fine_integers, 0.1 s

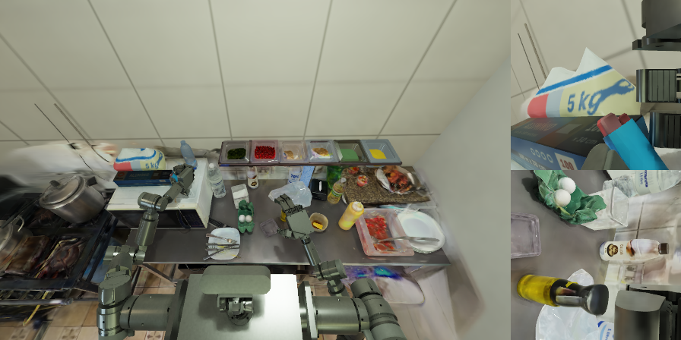R 406 -160 342, 44 45 -78, -90 18 -40, 122, tips -60 -29 152, -100 -166 147, -78 -189 142, -6 -90 63. L 655 446 371, 23 95 -19, 97 -22 9, 22, tips -56 91 120, -60 123 119, -30 131 119, -11 105 33. Camera -55 -61 1267, 64 3 -77, 2 -100 -3
40551,-16045,34173,-16706,18120,426,12168,-6017,-2901,15174,-10030,-16611,14673,-7780,-18902,14239,-557,-8983,6341,65520,44574,37119,-14940,-12946,-13316,2153,-5638,9103,11974,-5970,12343,11890,-3040,13131,11852,-1096,10476,3265

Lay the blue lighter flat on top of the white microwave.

40612,-15901,34007,-16759,18128,422,12393,-5961,-2980,15150,-9989,-16553,14681,-7764,-18879,14244,-552,-8995,6383,65567,44780,37111,-14750,-12826,-13314,2054,-5660,9040,12048,-5965,12329,11882,-3029,13098,11833,-1109,10478,3224
